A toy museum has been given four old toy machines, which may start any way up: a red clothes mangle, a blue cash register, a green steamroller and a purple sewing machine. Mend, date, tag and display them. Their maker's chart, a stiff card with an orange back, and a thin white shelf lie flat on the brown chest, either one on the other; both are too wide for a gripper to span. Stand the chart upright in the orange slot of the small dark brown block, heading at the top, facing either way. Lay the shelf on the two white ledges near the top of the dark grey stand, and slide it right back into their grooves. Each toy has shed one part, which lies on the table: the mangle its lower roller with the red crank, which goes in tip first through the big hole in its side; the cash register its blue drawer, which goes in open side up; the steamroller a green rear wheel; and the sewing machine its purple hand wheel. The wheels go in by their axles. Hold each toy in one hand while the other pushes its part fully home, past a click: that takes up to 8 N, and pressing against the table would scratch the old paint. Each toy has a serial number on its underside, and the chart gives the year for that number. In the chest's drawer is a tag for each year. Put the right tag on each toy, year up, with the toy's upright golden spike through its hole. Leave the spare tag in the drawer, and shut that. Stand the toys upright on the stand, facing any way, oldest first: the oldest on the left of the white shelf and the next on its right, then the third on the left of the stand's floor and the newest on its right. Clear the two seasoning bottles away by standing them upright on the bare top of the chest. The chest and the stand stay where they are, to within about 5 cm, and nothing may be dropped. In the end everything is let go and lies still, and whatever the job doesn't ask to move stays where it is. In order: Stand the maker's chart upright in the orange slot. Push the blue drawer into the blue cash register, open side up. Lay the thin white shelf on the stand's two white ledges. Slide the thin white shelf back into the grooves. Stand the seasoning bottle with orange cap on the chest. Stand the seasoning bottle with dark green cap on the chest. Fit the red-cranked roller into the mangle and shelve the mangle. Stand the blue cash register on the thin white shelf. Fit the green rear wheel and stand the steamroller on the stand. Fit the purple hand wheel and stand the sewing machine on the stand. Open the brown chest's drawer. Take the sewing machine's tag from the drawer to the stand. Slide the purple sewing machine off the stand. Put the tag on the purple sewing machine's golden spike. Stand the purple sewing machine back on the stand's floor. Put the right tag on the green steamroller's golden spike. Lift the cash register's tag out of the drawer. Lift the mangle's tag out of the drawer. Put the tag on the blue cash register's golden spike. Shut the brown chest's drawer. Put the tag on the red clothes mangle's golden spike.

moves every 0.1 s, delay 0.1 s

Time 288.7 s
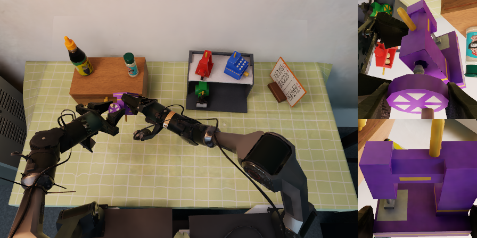C566 R460668343416502554471414458076 L456660331553548570418508556042

L501504502
L502504502
L502504502
L502506503
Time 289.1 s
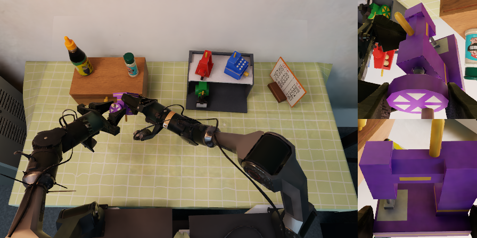C566 R460668343416502554471414458076 L457661331552548571417508556042

L503507504
L502506503
L503506502
L503507502
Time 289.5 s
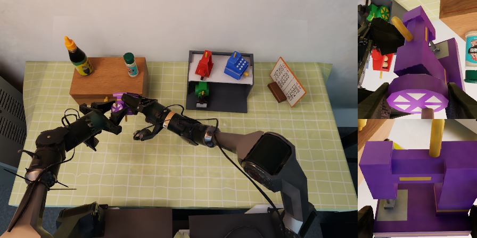C566 R461668343416502554471414458076 L457663333552547571417508556042

L503507501
R499497498 L502506500
R497493496501499502490 L501506499
R497490495501499503490 L501506498
